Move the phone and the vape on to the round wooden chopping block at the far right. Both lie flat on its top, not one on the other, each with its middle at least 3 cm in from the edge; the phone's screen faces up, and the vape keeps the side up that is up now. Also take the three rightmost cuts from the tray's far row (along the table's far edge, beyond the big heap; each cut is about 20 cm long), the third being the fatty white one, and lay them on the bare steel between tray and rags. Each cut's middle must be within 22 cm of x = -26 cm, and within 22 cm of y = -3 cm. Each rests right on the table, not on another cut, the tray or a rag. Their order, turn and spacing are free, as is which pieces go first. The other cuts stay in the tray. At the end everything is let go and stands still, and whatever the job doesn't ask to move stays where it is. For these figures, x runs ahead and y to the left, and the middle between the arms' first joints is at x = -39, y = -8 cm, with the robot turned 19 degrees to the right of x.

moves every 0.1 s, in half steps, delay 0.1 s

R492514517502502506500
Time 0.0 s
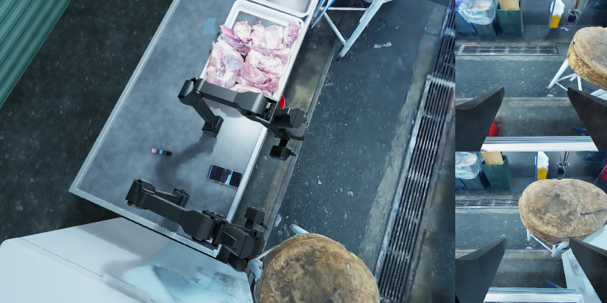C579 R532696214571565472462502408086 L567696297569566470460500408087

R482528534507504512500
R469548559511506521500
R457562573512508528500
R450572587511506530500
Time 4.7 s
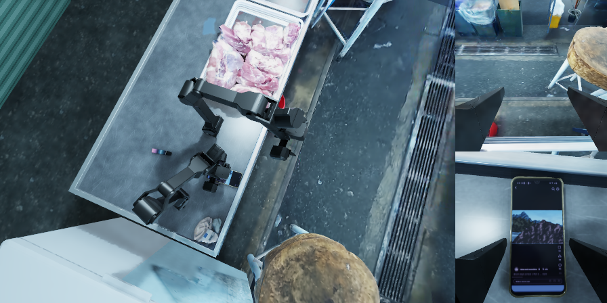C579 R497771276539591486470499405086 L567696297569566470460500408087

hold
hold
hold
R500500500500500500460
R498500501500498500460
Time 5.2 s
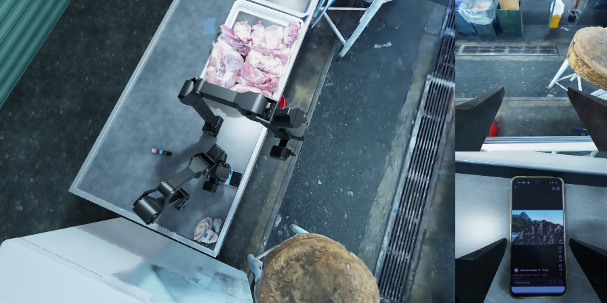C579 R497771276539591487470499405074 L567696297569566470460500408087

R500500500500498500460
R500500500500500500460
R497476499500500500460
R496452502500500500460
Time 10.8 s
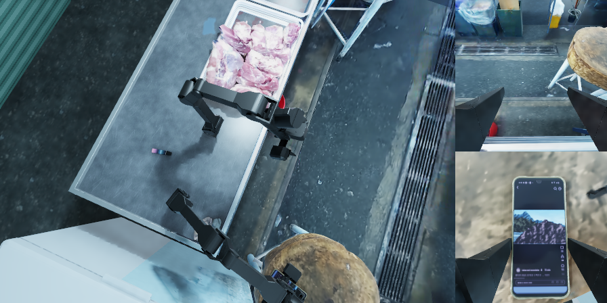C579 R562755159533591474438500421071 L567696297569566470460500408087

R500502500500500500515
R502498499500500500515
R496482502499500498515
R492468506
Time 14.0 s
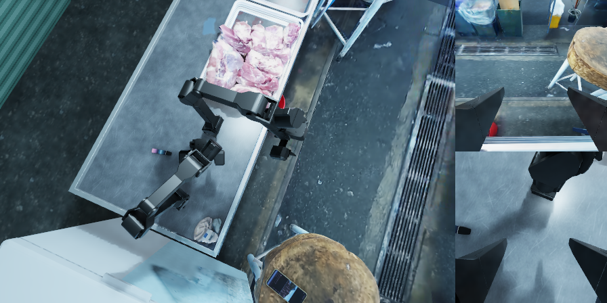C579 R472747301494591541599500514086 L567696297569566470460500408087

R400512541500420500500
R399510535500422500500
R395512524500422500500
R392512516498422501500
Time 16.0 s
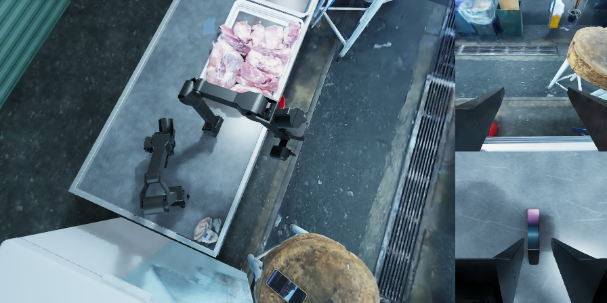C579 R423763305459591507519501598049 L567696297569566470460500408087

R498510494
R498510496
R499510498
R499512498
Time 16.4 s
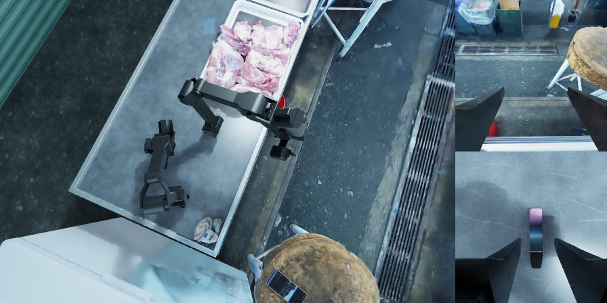C579 R422765304459591507518501598045 L567696297569566470460500408087

R499512498
R499510498
R499510498
R500510500
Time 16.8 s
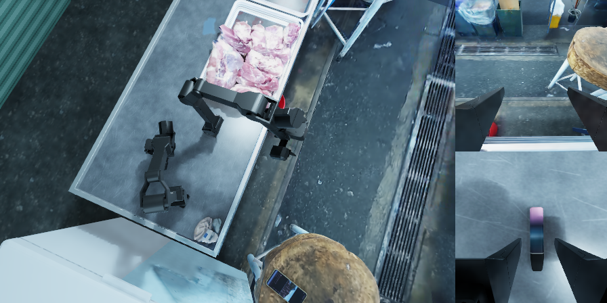C579 R422767304459591507518501598045 L567696297569566470460500408087

R500510500
R500508500
R499508498
R502510499
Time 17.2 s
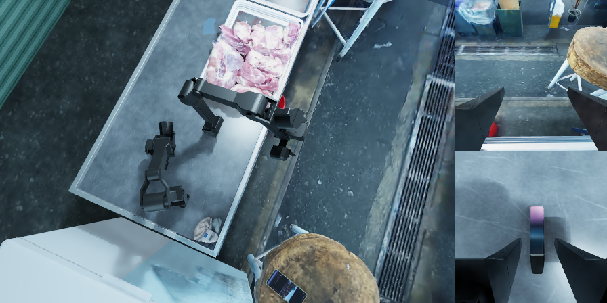C579 R422769304459591507518501598045 L567696297569566470460500408087

R501510497
R502510499
R499510498
R500506500
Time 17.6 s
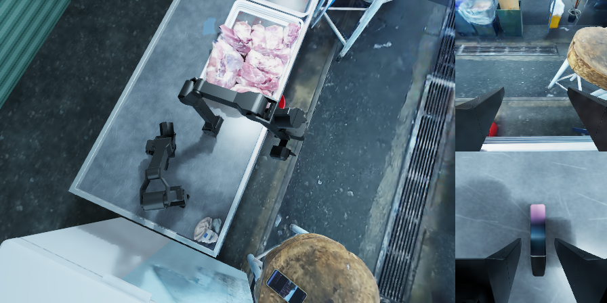C579 R422771304459591507518501598045 L567696297569566470460500408087

hold
hold
hold
R500500500500500500460
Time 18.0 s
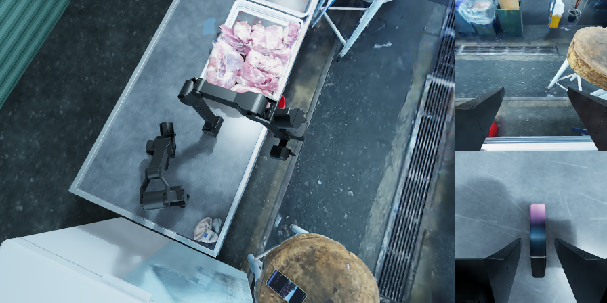C579 R422771304459591507518501598045 L567696297569566470460500408087

R500500500500500500460
R500500500500500500469
R500500500500500500483
R500500500500500500484
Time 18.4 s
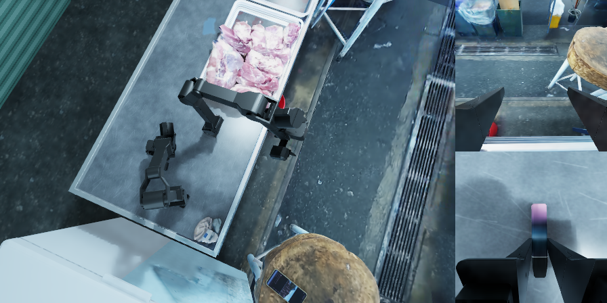C579 R422771304459591507518501598017 L567696297569566470460500408087

R500500500500500500484
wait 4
R500480500
R500458500
R501438502
R500432500
R500456500
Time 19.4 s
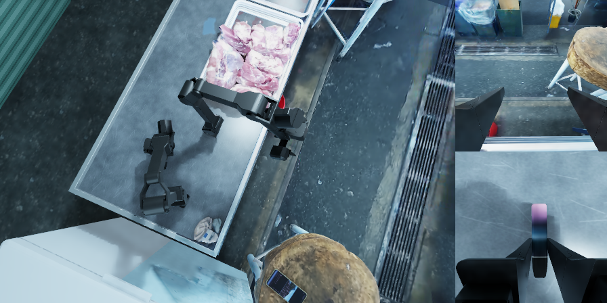C579 R422760304459591507519501598017 L567696297569566470460500408087

R499486498
hold
hold
R532496508500522500490
R564488518500544500490
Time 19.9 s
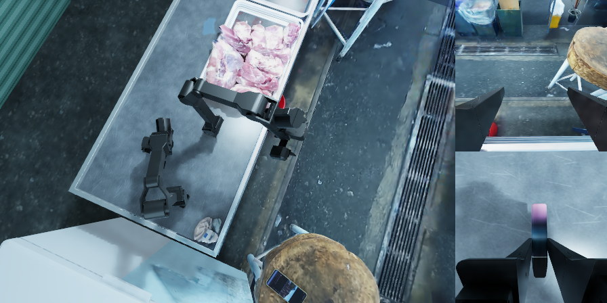C579 R424758304459591508522501597017 L567696297569566470460500408087

R593484519500566500490
R602482515500574500490
R608482503500578500490
R608480497498578501490
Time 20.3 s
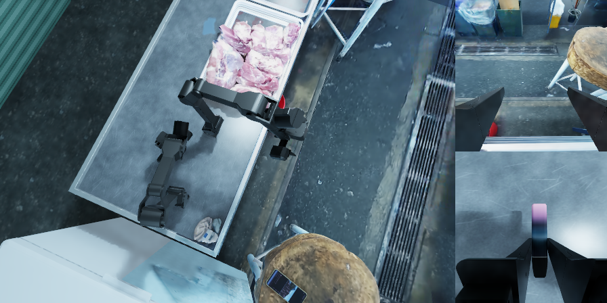C579 R444755308469591527566500575017 L567696297569566470460500408087

R607480485500576500490
R606480478500578500490
R601482465500578500490
R596482461500576500490
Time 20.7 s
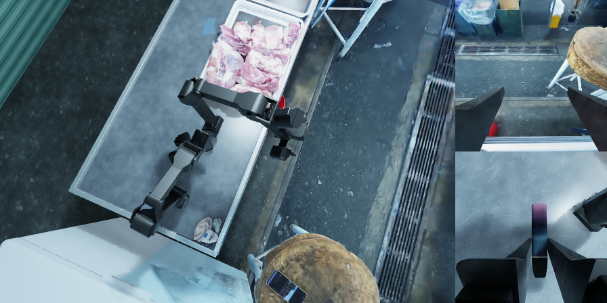C579 R465751304487591539595501530017 L567696297569566470460500408087

R592480450500576500490
R587480443500578500490
R578480434500578500490
R571480428500578500490
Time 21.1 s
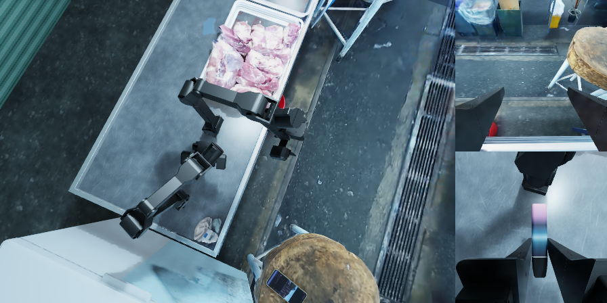C579 R483747293509591540597500476017 L567696297569566470460500408087

R566482421500576500490
R566482415500576500490
R567484408500578500490
R570486405499578498490
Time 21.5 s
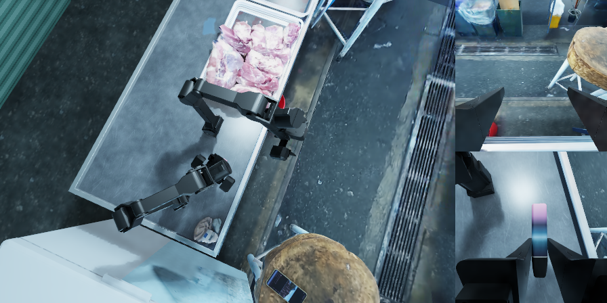C579 R496743276528591529572500430017 L567696297569566470460500408087

R576488398501578497490
R581490391501576497490
R589492388501570497490
R592494391502564499490
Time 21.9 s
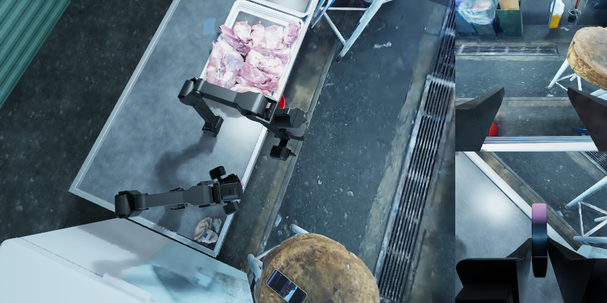C579 R513741255540591511527500404017 L567696297569566470460500408087

R596496389501554497490
R596496389499548498490
R596496389499542498490
R594496390499538498490
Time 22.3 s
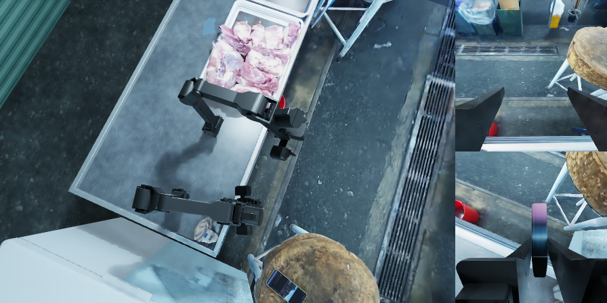C579 R532741232542591496492499400017 L567696297569566470460500408087

R596496389501532497490
R596496389499530498490
R595498392499528498490
R595498392499526498490
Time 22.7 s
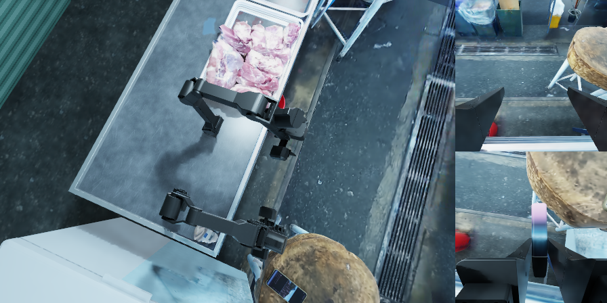C579 R551741210541590487471499404017 L567696297569566470460500408087

R595496392498522496490
R595496392499522498490
R580510407500518500490
R564520420500514500490
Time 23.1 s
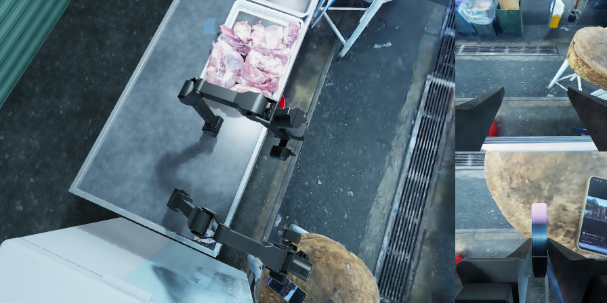C579 R569742189540590480457499410017 L567696297569566470460500408087

R541536443501508502490
R528542458502506504490
R515538478
R507532491
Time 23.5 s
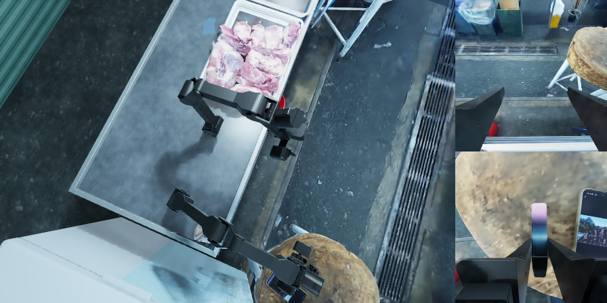C579 R575751180537591480453499412017 L567696297569566470460500408087

R503526497
R501524497
R500514500
R498506501
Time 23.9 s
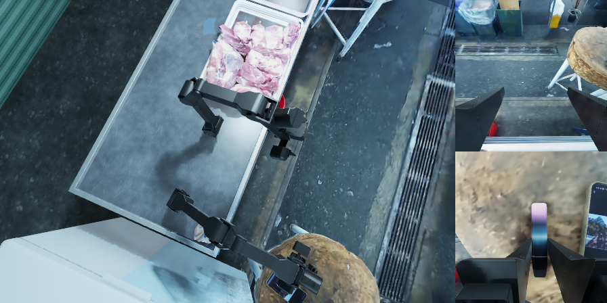C579 R576755180537591480453499412017 L567696297569566470460500408087

R500502500
hold
hold
hold
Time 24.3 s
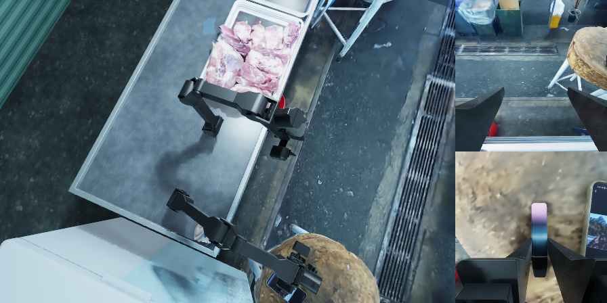C579 R576755180537591479453499412017 L567696297569566470460500408087

hold
R500500500502500499530 L489514524504500509500
R500496500500500500530 L476526550507500517500
R496480502499500498526 L463542581512500528500
R492468506498500496505 L453552599514500533500
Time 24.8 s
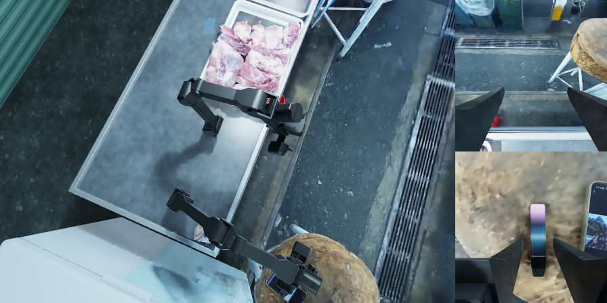C579 R575754180537591479453499412048 L563701306562574473461499408087

R482442510497500493500 L447558610516500537500
R472426512496500491500 L445560611517500539500
R441418515496504491500 L446560612515500539500
R414422517496508491500 L446560612515500539500
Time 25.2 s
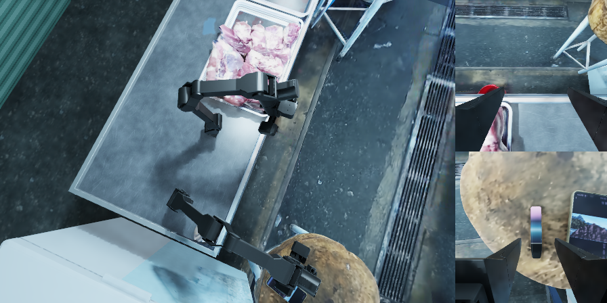C579 R569740182542588477452499412046 L552712329540590482462499408087

R395430519495508493500 L447558610517500539500
R391432521495508493500 L449558609516502537500
R398438520497508493500 L451558604514502533500
R407444516498508494500 L454558596513500531500
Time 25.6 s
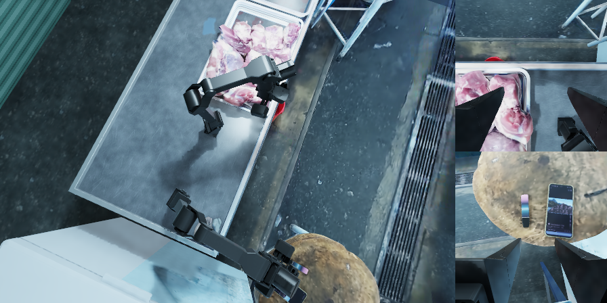C579 R549725185545585471447500415046 L542724350516598491461498408087

R428458514498506496500 L461556582511500526500
R445468513498504496500 L464556574509500522500
R472484506 L471546558507500517500
R491496504 L479536546505500511500
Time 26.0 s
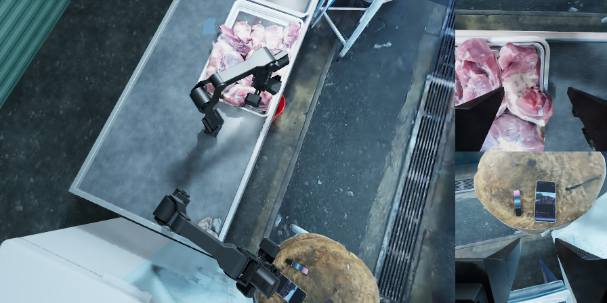C579 R537718187546583468444500417046 L535734365501600497461498408087

L491518524502500506500
L497506508
hold
hold
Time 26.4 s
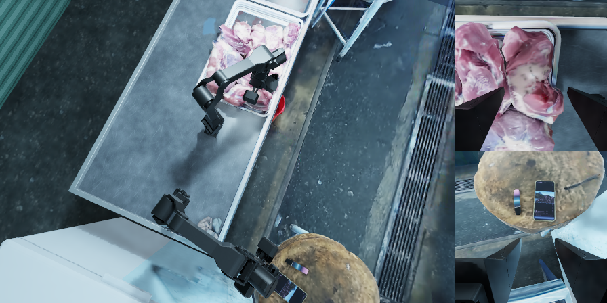C579 R537718187546583468444500417046 L534737368499600498461498408087

hold
L499510507
L498520512500496500500
L497524514
L498526512500496500500
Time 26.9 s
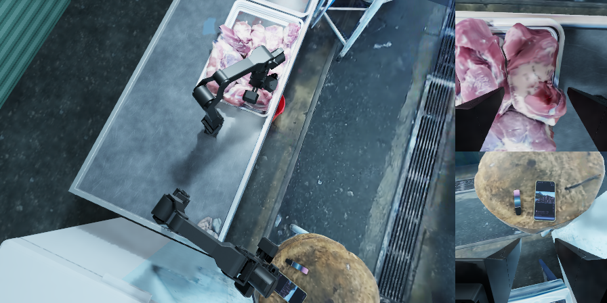C579 R537718187546583469444500417046 L533740370499600498464498407087

L499528507
L498526505
L500516504
L498516501
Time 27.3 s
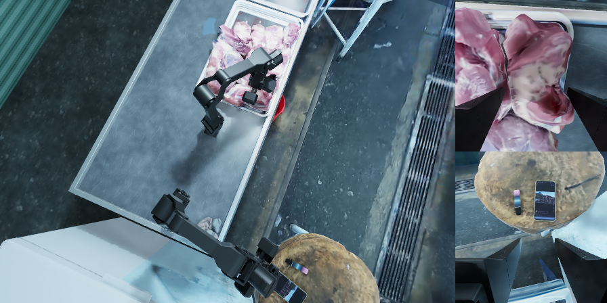C579 R537718187546583468444500417046 L533744371499600498465498406087

L500518500
L500520500
L500518500
L500516500
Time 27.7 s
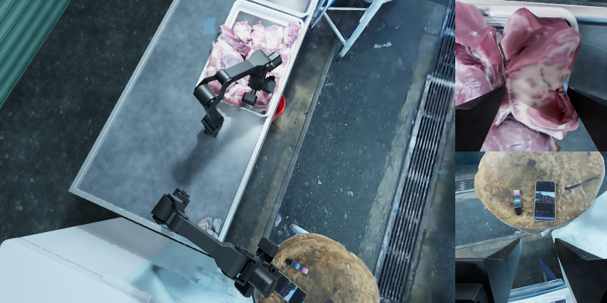C579 R537718187546583468444500417046 L533748371499600498465498406087

L500516500
L500512500
L499512498
L500510500
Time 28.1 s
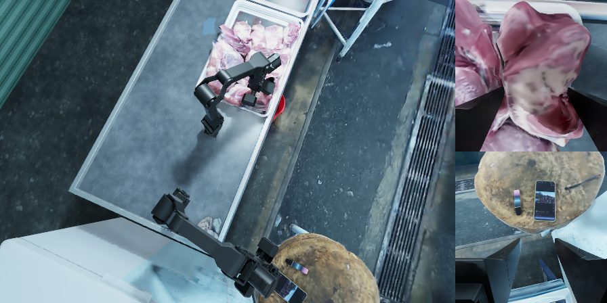C579 R537718187546583468444500417046 L533750371499600498465498406087

L500510500
L500510500
L500510500
L500510500
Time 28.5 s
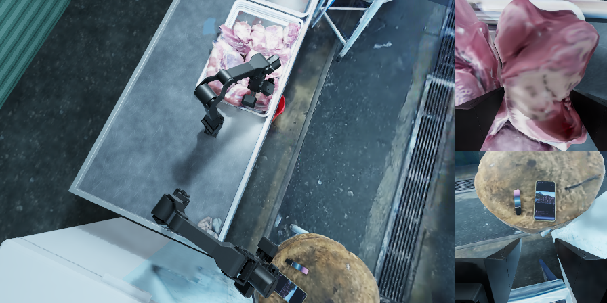C579 R537718187546583468444500417046 L533752371499600498465498407087

L500508500
L500510500
L500510500
L499510498
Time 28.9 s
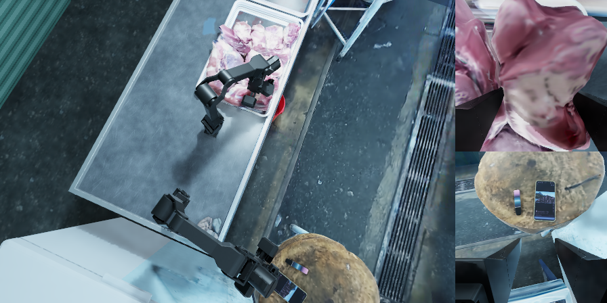C579 R537718187546583468444500417046 L533754371499600498465498407087

L500508500
L500508500
L498506501
hold
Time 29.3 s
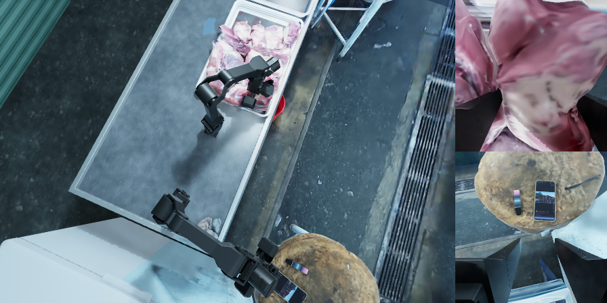C579 R537718187546583468444500417046 L533756371499600498465498407087

hold
hold
hold
L500500500500498500460
L501500502500498500460
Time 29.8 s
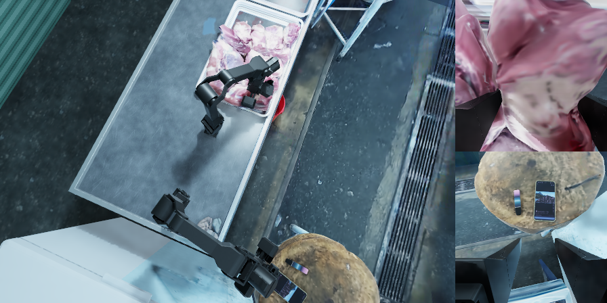C579 R537718187546583468444500417046 L532756370499600497464497407074

L505500507502498499460
L502500506500500500460
L502500504500500500460
L501500502500498500460
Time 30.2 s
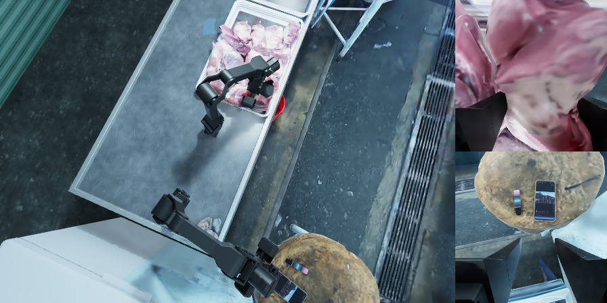C579 R537718187546583468444500417046 L533756371498600497464497407066

L500482500500498500460
L500466500
L500448500
L500438496
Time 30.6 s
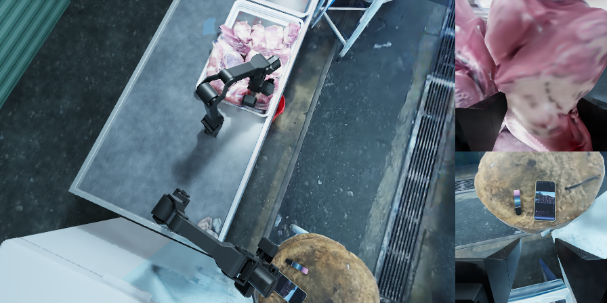C579 R537718187546583468444500417046 L533751371498600497465497406066

L503434492
L504434489
L504436489
L503440488
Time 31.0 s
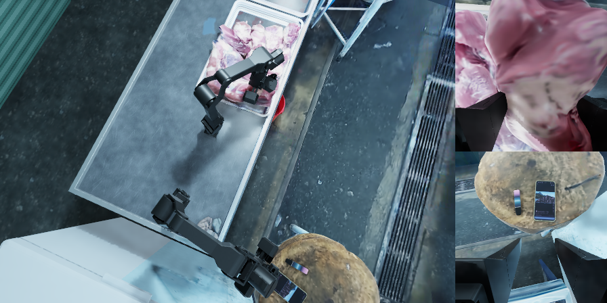C579 R537718187546583468444500417046 L533739370498600497465497406066

L503464492
L503484497
L500496500
L501496502
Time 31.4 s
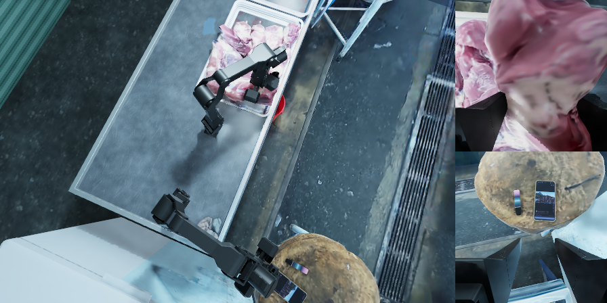C579 R537718187546583468444500417046 L534735368498600497465497406066

L500496500
L502496499
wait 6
L515500474500516500490
L530500448500532500490
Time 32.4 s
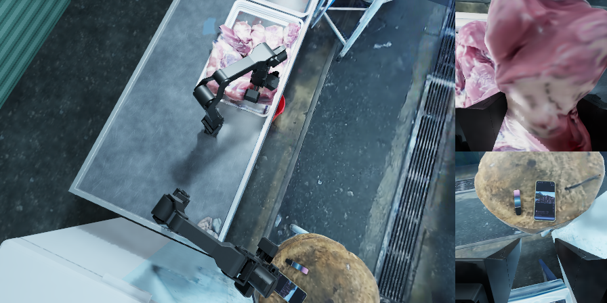C579 R537718187546583468444500417046 L534735368498600499463498407066

L540500415500550500490
L544500394500558500490
L532500382500564500490
L522500379500564500490
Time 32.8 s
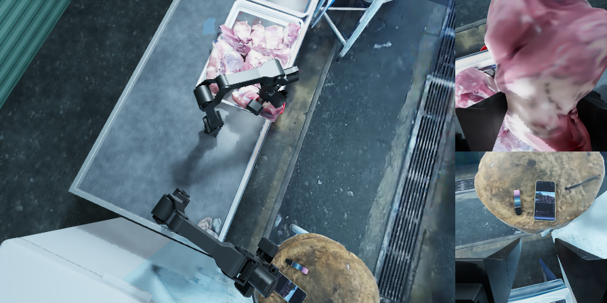C579 R537718187546583468444500417046 L543734347498600499430498428066

L510500380500562500490
L500500378500564500490
L482502382500564500490
L470502384500564500490
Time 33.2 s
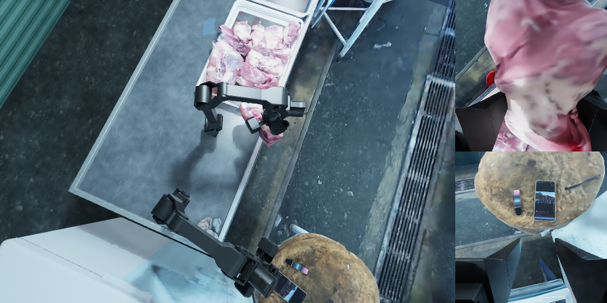C579 R537718187546583468444500417046 L543734323498600500406498465066

L456504388500564500490
L448506390501562502490
L434506398501562502490
L425508402498564501490
